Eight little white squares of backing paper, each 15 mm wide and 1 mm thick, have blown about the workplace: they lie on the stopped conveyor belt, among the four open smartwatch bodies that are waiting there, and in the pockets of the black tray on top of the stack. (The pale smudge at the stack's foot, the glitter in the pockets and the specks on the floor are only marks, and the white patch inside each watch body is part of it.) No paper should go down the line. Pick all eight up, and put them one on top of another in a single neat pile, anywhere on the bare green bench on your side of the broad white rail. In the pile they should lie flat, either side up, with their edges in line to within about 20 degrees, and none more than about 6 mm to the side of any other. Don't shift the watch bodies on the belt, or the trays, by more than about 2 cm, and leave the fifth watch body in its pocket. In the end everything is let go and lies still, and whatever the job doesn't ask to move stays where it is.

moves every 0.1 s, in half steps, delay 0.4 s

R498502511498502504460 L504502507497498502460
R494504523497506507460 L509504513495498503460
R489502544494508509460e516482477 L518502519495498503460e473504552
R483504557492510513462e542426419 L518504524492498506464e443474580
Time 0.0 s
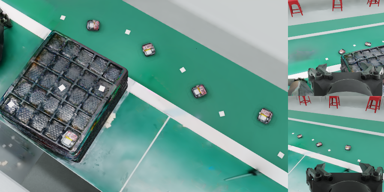C571 R569688245513560579598502482090e475666159 L406686351561559553567497426090e327642231

R469514579485510517474 L521510527488498508475
R455532591475512524486 L521516532487496509487
R442548607470516530500e751256432 L526526538483494514500e426406687
R428562623464520536500e767314510 L531532546480492516500e455412709
R417574631462522537500e769370577 L532536551481494518500
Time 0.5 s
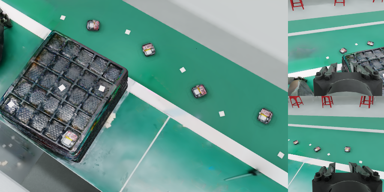C571 R570687257517562577595510471026e485654150 L410687357557565551570495429027e319638250

R414576633460520534500e772380632 L531536556482492517500
R419574630460520530500e781336694 L530538559484488516500e539398693
R429562613464514522500e757258756 L528540563485488517500e599254751
R471546561468510507500e672278724 L507530539493494514500
R488550557467514501500e618288765 L500538543492492517500e619346634
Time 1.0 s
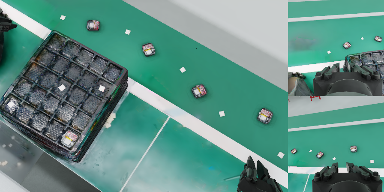C571 R564691278516572568587522456023e520622144 L417694367546578543576491435024e309620291

R476550579469512501500 L513552544485488517500
R456554600475510502500 L523554559488490518500
R448556602481508503500 L522562555488486515500
R449558597484510501500 L520562554491484516500
R453556599486512500500 L519562553493484514500
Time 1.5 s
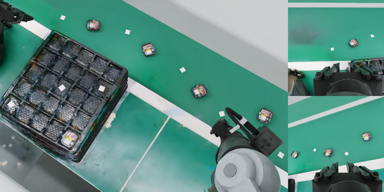C571 R554701301513585550573527437023e560587188 L424703378533587536583492445024e329586333

R449560597487512499500e478576633 L516564549492484513500
R452562597488512496500e472594616 L515562548493486512500
R445570590490514499500 L511554541495488511500
R445570590492514496500 L508548533497488509500
R452560576493512493500e447586589 L505538525499490506500e531538510
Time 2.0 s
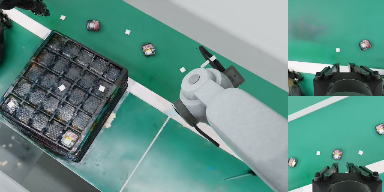C571 R544714325517592534563517424023e561584237 L429718390516594530590498457024e359582352

R454552565496510493500e451588564 L505532518499494506500e517536508
R464544543499508498500 L502526513498494504500
R472534531498504497500 L505520511499494503500
R483522521498504497500e478550515 L504514509
R483516518e487552502 L504512507498498501500
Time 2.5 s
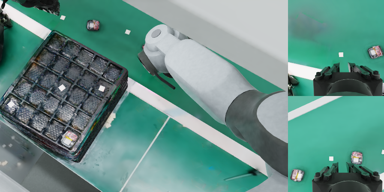C571 R536729346526593524553508415023e552603262 L432731398506596527594504466024e374590358

R487514506 L503508505e497516499
R496506501 L502504503e493512500
hold
hold
hold
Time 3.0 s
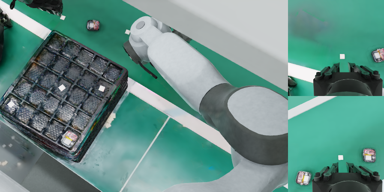C571 R531735352529593522549506413023e546616268 L433735400503597526595505469024e377594358

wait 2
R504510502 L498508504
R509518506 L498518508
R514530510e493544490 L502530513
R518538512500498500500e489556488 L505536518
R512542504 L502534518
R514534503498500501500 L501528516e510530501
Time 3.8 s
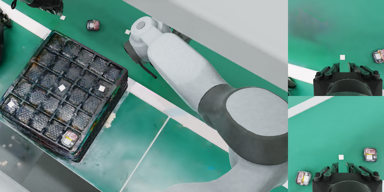C571 R531737353528593522549506413023e545618268 L432737401503597526595505470024e377597359

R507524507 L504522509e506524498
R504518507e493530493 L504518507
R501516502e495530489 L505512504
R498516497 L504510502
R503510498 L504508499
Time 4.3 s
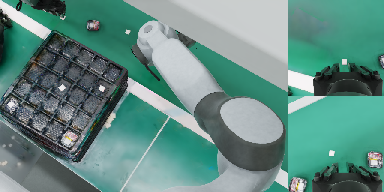C571 R535744356528593522551505414023e543626267 L432745405503597526595505470024e380603359

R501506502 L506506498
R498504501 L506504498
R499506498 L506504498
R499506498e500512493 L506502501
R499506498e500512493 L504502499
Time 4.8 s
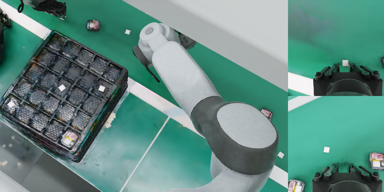C571 R535747356528593522551505414023e541630266 L432747405503597526595505470024e381605359

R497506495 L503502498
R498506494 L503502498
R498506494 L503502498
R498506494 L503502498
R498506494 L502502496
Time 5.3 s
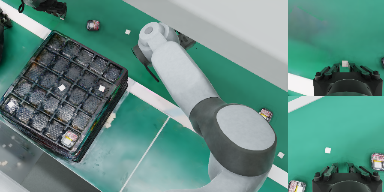C571 R535747357528593523551505414023e541631266 L432747406503597526595505470023e382606359

R498506494 L502502496
R498506494
R498506494
R498506494
R498506494
R498506494
R499496496
R501486497
R505480504500494500500
R512478514502490499500
R513484513502480499500
R508488509502470499500
R513490505501466497500
R513490505501466497500
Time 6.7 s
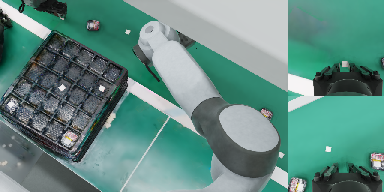C571 R535745357527594523553505415023e542630265 L433747406503597526595505470023e382606359

R514490507502464499500
R513490508502464499500
R516490506501466497500
R514490507501464497500
R514490507501464497500
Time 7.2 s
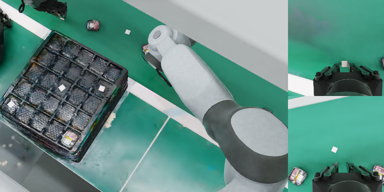C571 R535744359519593530575506435023e546626263 L433747406503597526595505470023e382606359

R517492508501466497500
R516492509500466500500
R517492508500464500500
R520490508501464497500
R518492509502466496500e496462519
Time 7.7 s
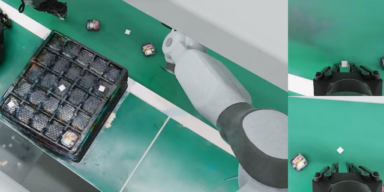C571 R535743360508593535593506464023e549620261 L433747406503597526595505470023e382606359

R515492512501466497500e491460526
R515490512499462496500
R513490513502462496500
R512492511501464497500
R511494509501470497500e481480529
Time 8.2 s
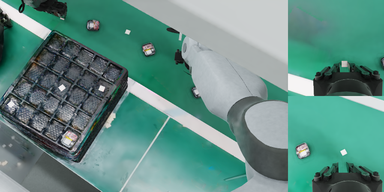C571 R536742362495593536600507496023e550615263 L433747406503597526595505470023e382606359

R512492514503476498500e482482527
R510494508501480497500
R510496508501486497500 L501502497
R507494514501492497500 L501504497
R507494514 L501504497
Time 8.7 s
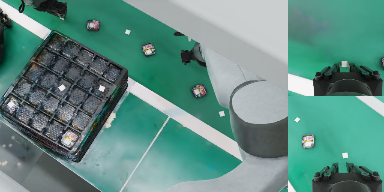C571 R537741363483593533595507530023e546610269 L433747406503597526595505470023e382606359

R505496511 L501504497
R502498503 L499504496
L499504496
L499504496e508496502
L499504496
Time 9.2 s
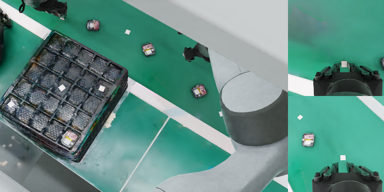C571 R539740365482593532593506536023e544609272 L433747406503596526595505469023e382606359

L498504497
L498504497
L498504497
L498504497
L498504497
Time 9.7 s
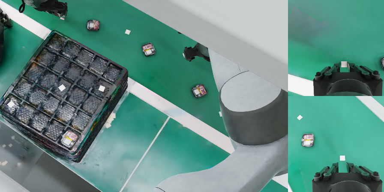C571 R539740366482593532593505536023e544609272 L433747406503596526595505469022e383605359

L498504497
L498504497
L498504497
L497498495
L497494495498498497500
L497492495496498491500
L497492502495498486500
L498494504497500488500
L499496506499500491500
R498512508 L499498506
R495524518 L498500504
R490528517 L499500506
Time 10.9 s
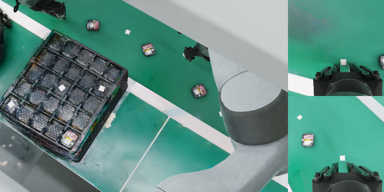C571 R539740366483593532593505536023e543609272 L433747404510597523595498469022e379605359

R487526513 L499498506
R492520510 L499500506
R494518506 L498500504
R494516502 L498502504
R496512501 L498502504
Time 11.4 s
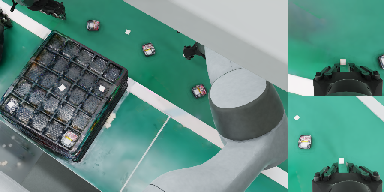C571 R539744369483593532593505536023e540613274 L433747404513597523595495469022e378605358

R494510499 L497502502
R497508499 L497504502e511496502
R497506499 L496504501e510496501
R497504499 L496504501
R500500500 L500500500
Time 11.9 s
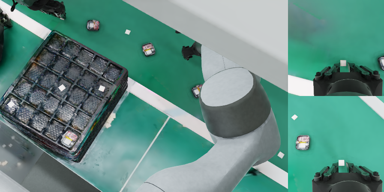C571 R539747370483593532593505536023e538616276 L433747405513596523595494469022e378605358

L500500500
hold
hold
hold
R499496498 L499492498
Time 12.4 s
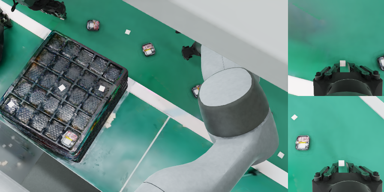C571 R539747370483593532593505536023e538617276 L434747405513596523595495469022e378605358

R501488497 L499484498
R504482495 L497478499503500501500
R509480496 L494476502509500503500
R508480490 L494480494513500505500
R507480488 L494480487514500507500
R508482487 L494486487512500507500
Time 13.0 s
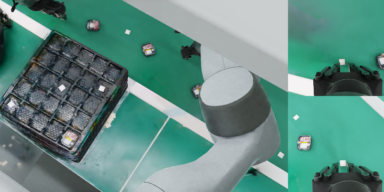C571 R538746369482593531593505536023e539615276 L434746404513596523595495469022e378604358

R509484489 L496488491511500505500
R508488490 L496490493507500503500
R508490490 L496490491
R506494494 L493492500
R505496497 L496494505
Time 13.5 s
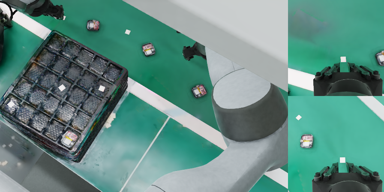C571 R539742367482593531593505536023e542611273 L432742402507594535595504470022e376600358

R503498501 L498494508
R503498501 L498494508
R503498501 L500494507
R503498501 L499494506
R503498501 L498496504
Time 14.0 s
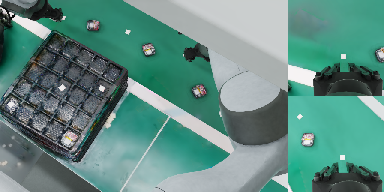C571 R539741365482593531593505536023e544609272 L432742400507594535595505469022e375600358

hold
hold
hold
L503508508500498500500
L505516514500494500500
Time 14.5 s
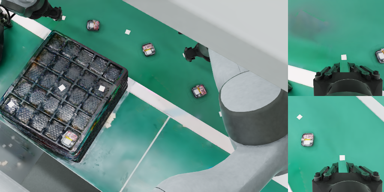C571 R539741365483593532593505536023e544609272 L431741400507593535595505469022e375600358

R498510508 L508520516498494501500
R495522518 L510522518500494500500
R488528518 L508518516
R483526514 L506518508
R488520511 L505514504
R490516507 L504512499
R492514503 L504510499
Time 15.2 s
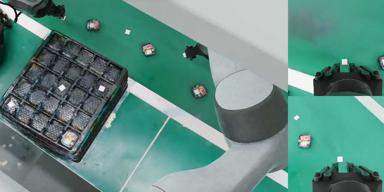C571 R540742367483593532593505535023e542611273 L432745404505593536596505474022e379603359

R494512502 L504508499
R494510502 L503506498
R494508502 L502506496
R494506499 L504506495
R494504499 L504504495
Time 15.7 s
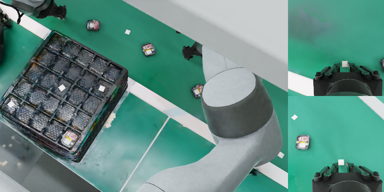C571 R539746369483593532593505535023e539616275 L433747406505593536596505474022e380605359

R494504499 L503504493
R494504499 L503504493
R494504499 L503504493
R494504499 L503504493
R496504498 L503504493
R496504498 L503504493
R496504498 L501504494
R496504498 L501504494
R496504498 L501504494
R496504498 L501504494
R496504498 L501504494
R495498496502500499500 L501500494
R495492496502500496500 L501494494498500497500
R497492495502500492500 L501494494496500491500
R502492499504500488500 L498494501495498486500
R501492502505500489500 L497496502497498488500
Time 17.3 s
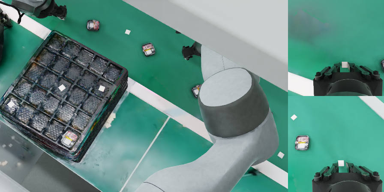C571 R539747370483593532593504536022e538616276 L433747406505593536596505474022e380605359

R503492501504500492500 L499496503499500491500
R504494502 L500500500
R504496502
R505498504 L501502502
R505498504
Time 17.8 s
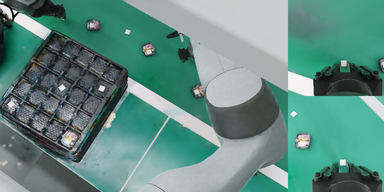C571 R538747369491593535593495536022e540613275 L433747405513593533597496475022e376605358

R504500502 L501500504
L501502502e511494502
Le511494502
R503502501
L498504501
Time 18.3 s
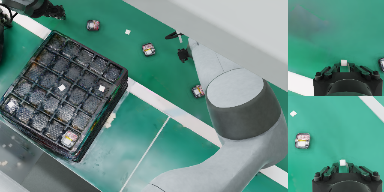C571 R538747369492593535593494536022e540613274 L433747405514593533597495474022e375605358

L498504501
L497504499
L498504497
L498504497
L498504497
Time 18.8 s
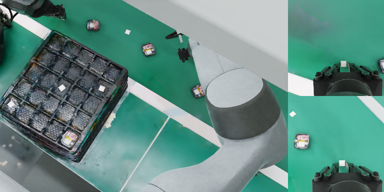C571 R538747370492593536593494536022e540613274 L433747405514593534597495474022e377604358

L498504497
L498504497
L498504497
L498504497
L498504497
L498504497
L498504497
L498504497
L498504497
R502498499499500503500 L498504497
R502496499498500504500 L498504497
R502494499496500508500 L498504497
R504494502497500509500 L498504497
R508496504 L498504497
R505498504 L498504497
R502498503 L498504497
R503498505 L498504497
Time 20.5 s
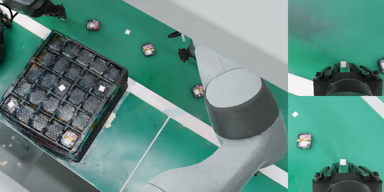C571 R537747369487593533593500536022e540614275 L434747406514593534597495474022e377604358

R502498503 L498504497
R501500502 L498504497
R501502502 L498504497
L498504497
R500502500 L498504497
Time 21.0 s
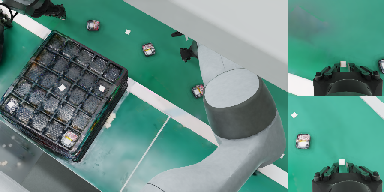C571 R538747369486593533593501536022e540615275 L434747406514593534597495474022e377604358

R500504500 L498504497
R500504500500500500491 L498504497
R499506498500500500491 L498504497
R499506498498500501494 L498504497
R499504498 L498504497
R499504498 L498504497
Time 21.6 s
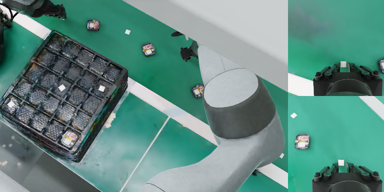C571 R538747370487593534593500536021e539615275 L434747406514593534597495474022e377604358

R498504497 L498504497
R498494494 L498504497
R498486494 L498504497
R494472484 L498504497
R497460481502498499500 L498504497
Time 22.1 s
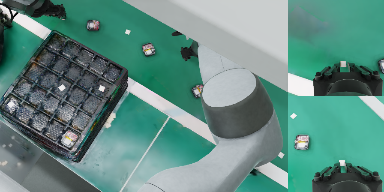C571 R538747370486593533593501536014e539615275 L434747406514593534597495474022e377604358

R484456455503494501500 L498504497
R474458433503492501500 L498504497
R467472411498492501500 L498504497
R463480406498492501500 L498504497
R462488405501490502500e543474435 L498504497
